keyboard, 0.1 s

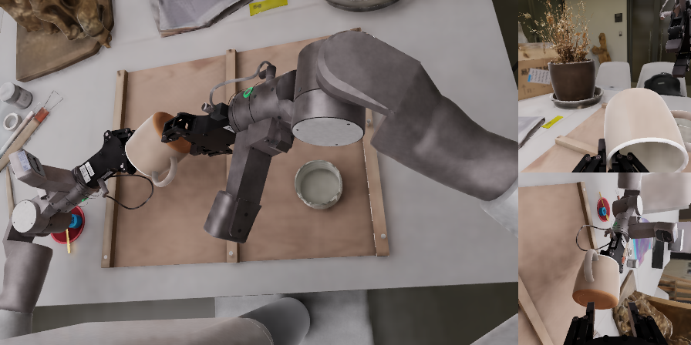R -232 466 173, -84 54 6, -53 -83 17, 40. L -354 557 228, 86 -11 50, 50 2 -86, 5. Camera 706, -24 94 24, 97 25 0

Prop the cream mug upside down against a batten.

R> x1 L> d8 r5 w7 k1 e3 l4 x5
